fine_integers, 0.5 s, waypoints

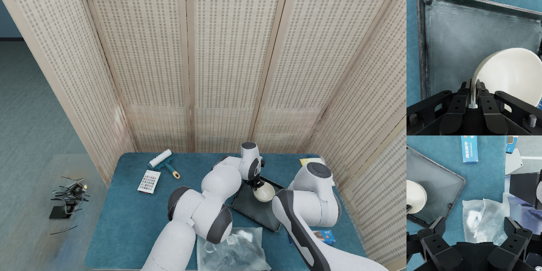R 334 -245 314, 1 2 -100, -100 1 -1, 85. L 589 -192 90, -12 -24 -96, -42 -87 27, 6. Camera -50 78 1161, 69 3 -72, 5 -100 1
33399,-24542,31367,-22008,22129,175,8493,58870,-19197,8955,28056,-6413,-950,604

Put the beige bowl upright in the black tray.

33396,-24543,31362,-22009,22129,176,8493,58783,-19110,5806,28036,-6439,-965,24
